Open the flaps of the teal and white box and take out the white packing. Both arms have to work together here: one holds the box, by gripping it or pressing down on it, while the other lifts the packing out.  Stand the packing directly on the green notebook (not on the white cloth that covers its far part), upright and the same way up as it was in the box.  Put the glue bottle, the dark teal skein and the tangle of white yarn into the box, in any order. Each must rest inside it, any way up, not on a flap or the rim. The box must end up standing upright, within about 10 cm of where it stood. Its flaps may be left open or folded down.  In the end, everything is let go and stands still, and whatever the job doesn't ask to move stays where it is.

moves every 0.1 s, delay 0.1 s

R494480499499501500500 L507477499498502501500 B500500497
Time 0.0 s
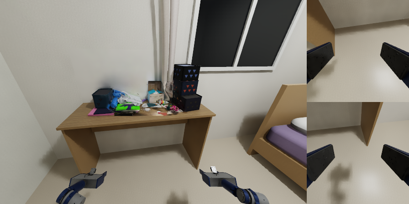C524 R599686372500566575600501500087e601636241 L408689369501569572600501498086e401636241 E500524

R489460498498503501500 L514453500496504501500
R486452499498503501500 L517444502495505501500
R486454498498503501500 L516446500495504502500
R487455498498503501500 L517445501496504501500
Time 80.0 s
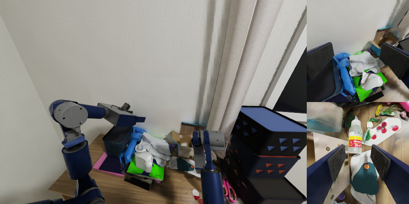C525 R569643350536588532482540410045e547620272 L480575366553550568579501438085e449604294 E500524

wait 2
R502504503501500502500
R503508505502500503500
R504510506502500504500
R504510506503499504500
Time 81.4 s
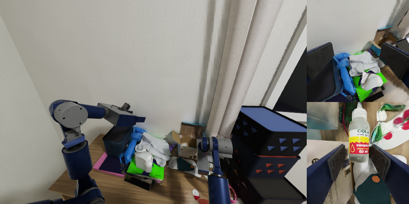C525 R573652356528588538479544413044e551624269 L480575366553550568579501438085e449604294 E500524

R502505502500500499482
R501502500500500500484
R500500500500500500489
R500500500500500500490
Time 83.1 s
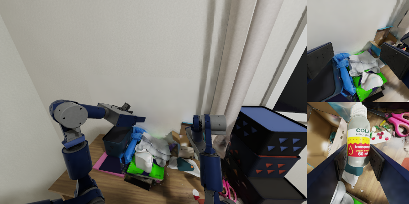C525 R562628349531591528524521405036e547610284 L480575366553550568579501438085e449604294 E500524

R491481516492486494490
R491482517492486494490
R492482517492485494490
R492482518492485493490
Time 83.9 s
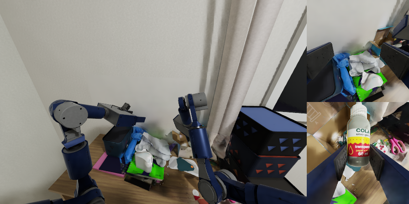C525 R556617359536591522555499417036e546595295 L480575366553550568579501438085e449604293 E500524

hold
R500502505
R501504510499501500490
R501504512
R501503513500502500490
R501503513
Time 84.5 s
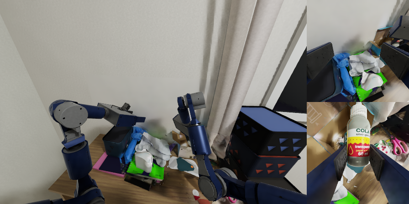C525 R557619363536591521554498416036e547593297 L480575366553550568579501438085e449604293 E500524

R501503512
R500503512500501500490
R500503512500502499490
R501503512
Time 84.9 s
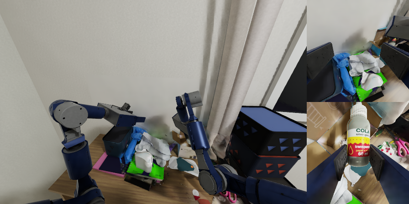C525 R557620368537591520552497415036e547590299 L480575366553550568579501438085e449604293 E500524

R501503512499501500490
R501504512
R501504513500501500490
R501506511
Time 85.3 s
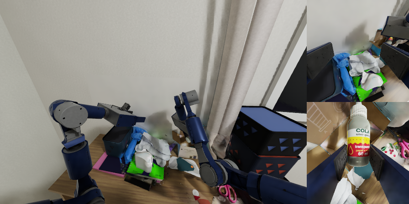C525 R557622373538591518551496414036e548586301 L480575366553550568579501438085e449604293 E500524

R501506509500502500490
R501508507
R500508505499501501490
R500511503498501501490
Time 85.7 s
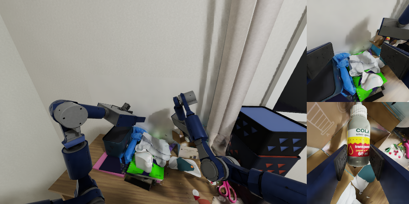C525 R558625377538591517549496413036e549584303 L480575366553550568579501438085e449604293 E500524

R501512503
R501512502498500501490
R501512502
R501512502499501502490
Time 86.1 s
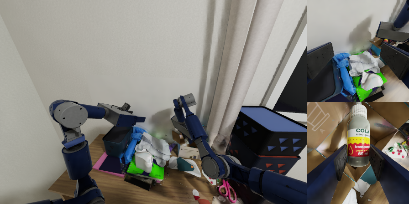C525 R558630378537592515548494413036e551583304 L480575366553550568579501438085e449604293 E500524

R500512502499501503490
R500512502499501503490
R501512502499501502490
R500511501499500503490
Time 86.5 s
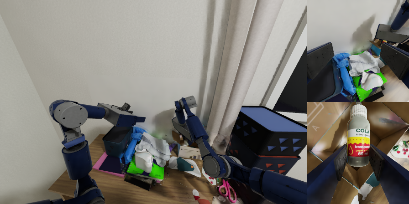C525 R558635379534593513547495412036e552584305 L480575366553550568579501438085e449604293 E500524

R500511501499500504490
R500512500498499504490
R500512500497497505490
R499511500497497505490
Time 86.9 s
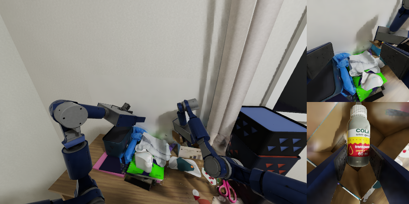C525 R558640379528595511548496413036e553585305 L480575366553550568579501438085e449604293 E500524

R499511500498497505490
R499510499498497505490
R500510499497498505490
R500506500498499503514
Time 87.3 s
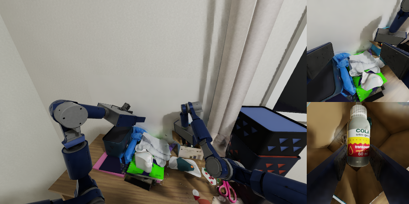C525 R557645379520598508552496415036e555587305 L480575366553550568579501438085e449604293 E500524

R500502500500499501509
hold
hold
hold
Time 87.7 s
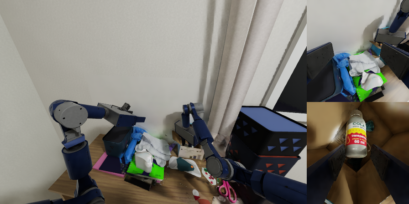C525 R558646379518598508553497415045e556588306 L480575366553550568579501438085e449604293 E500524

hold
hold
R501487501503504494500
R502475501506507489500
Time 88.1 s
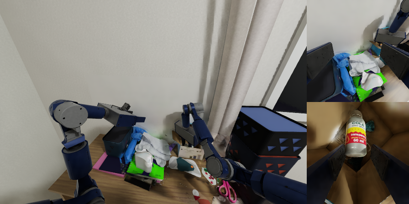C525 R558645379520598508552496415045e556587305 L480575366553550568579501438085e449604293 E500524

R501467499506504488500
R500465497504501489500
R499464495504499493500
R498462494505497495500
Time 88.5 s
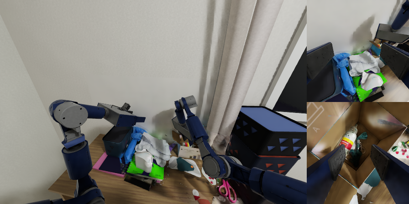C525 R558632378536592514548495412045e551584304 L480575366553550568579501438085e449604293 E500524

R499468486504491497509
R499473480503485499509
R499480477502484500512
R500483477502484500509
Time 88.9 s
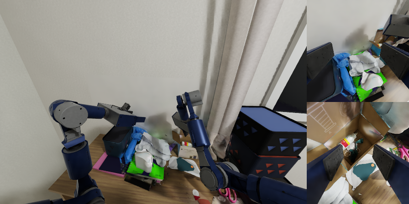C525 R558618372536590525561498421056e549590300 L480575366553550568579501438085e449604293 E500524

R500484477502484500512
R500484477502484500509
R500484478502484500512
R500483478502484500509
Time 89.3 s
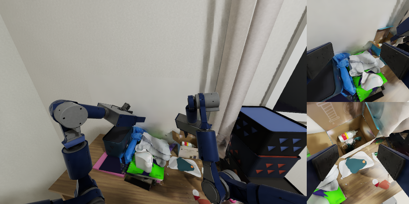C525 R558611362528589536579500439074e551598296 L480575366553550568579501438085e449604293 E500524

R500490487501492500500
R500498497
hold
hold
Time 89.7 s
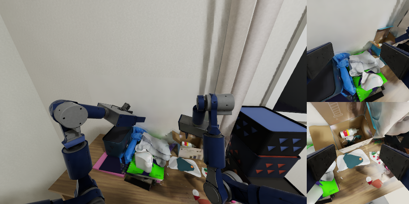C525 R557608358524589539585500447079e552600296 L480575366553550568579501438085e449604293 E500524

hold
hold
hold
hold
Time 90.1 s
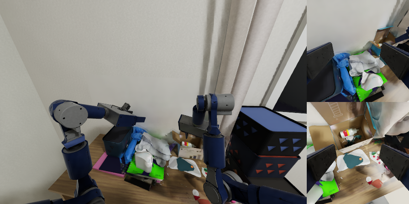C525 R557608358524589539585500447079e552600296 L480575366553550568579501438085e449604293 E500524

hold
hold
hold
hold
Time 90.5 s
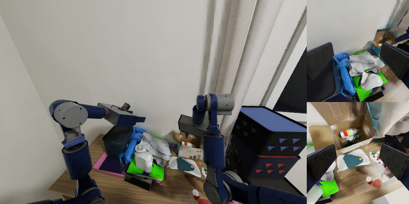C525 R557608358524589539585500447079e552600296 L480575366553550568579501438085e449604293 E500524

hold
hold
hold
hold
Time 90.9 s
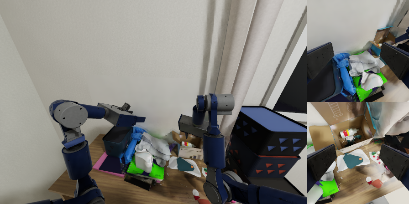C525 R557608358524589539585500447079e552600296 L480575366553550568579501438085e449604293 E500524

done
